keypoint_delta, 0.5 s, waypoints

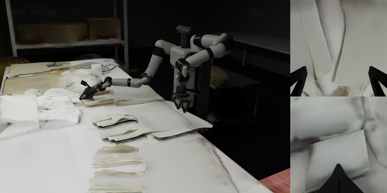R -488 778 2086, -84 52 -13, -17 -3 99, 0. L 205 634 1530, 4 99 -16, 28 -17 -94, 89. Camera 820, 0 34 94, 100 0 0

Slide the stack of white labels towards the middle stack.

R503502487500498494499499493 L500500500501499496498501504
